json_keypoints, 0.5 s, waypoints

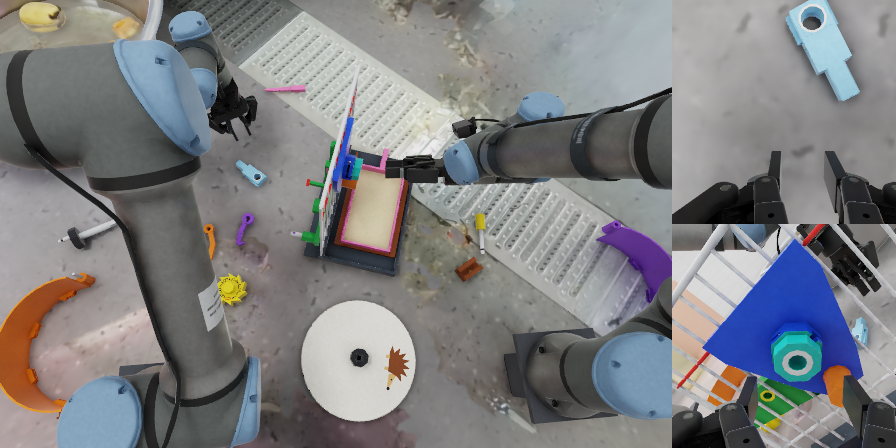R 432 -84 215, 12 98 -16, 66 -20 -73, 60. L 641 254 59, -16 -15 -97, -35 93 -9, 31. Camera 43 84 973, 34 -6 -94, -8 -100 3
{"right": {"points": [418.1, -201.1, 234.5, 406.0, -75.6, 244.1, 458.3, -91.4, 186.1]}, "left": {"points": [661.1, 272.3, 175.9, 632.6, 277.9, 56.7, 650.4, 230.4, 61.1]}}

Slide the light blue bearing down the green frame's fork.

{"right": {"points": [417.9, -201.0, 234.6, 405.9, -75.5, 244.2, 458.1, -91.4, 186.0]}, "left": {"points": [606.1, 300.8, 174.5, 564.6, 293.3, 59.3, 601.5, 259.0, 59.3]}}
